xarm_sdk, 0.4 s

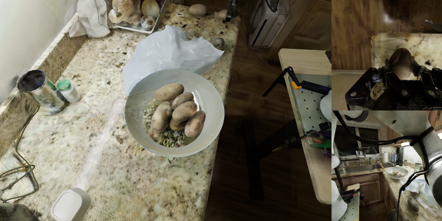R 387 -432 33, -1 0 -100, 22 97 0, 50. Camera 615 361 585, 4 -46 -89, -100 -7 -1
arm.set_servo_cartesian([387.0, -432.4, 32.8, 179.9, -0.5, 167.1])
arm.set_gripper_position(488)

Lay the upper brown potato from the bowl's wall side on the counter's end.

arm.set_servo_cartesian([387.7, -432.7, 22.1, 179.8, -0.3, 167.1])
arm.set_gripper_position(103)
